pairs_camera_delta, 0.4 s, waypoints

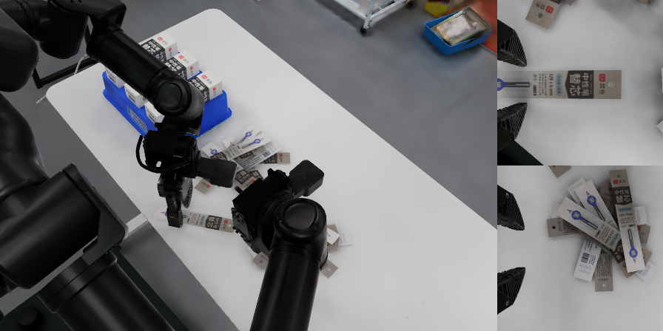R 37 184 1049, 7 53 84, 68 59 -43, 46. L -152 112 1228, -1 61 79, -21 78 -60, 46. Camera 1064, 1 -60 -80

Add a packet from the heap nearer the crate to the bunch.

R: position x=+0 y=+0 z=+0 grip=-1 | L: position x=+7 y=-31 z=-20 rotation rx=+0.1 ry=-1.5 rz=-4.6 grip=+1
